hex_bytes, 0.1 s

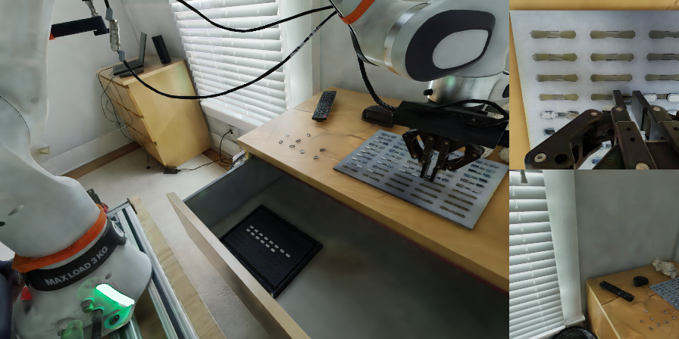R 312 382 409, 0 100 0, -65 0 76, 14. Camera 407, -10 60 79, 99 16 0

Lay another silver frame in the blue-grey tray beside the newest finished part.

800800800800800800F47
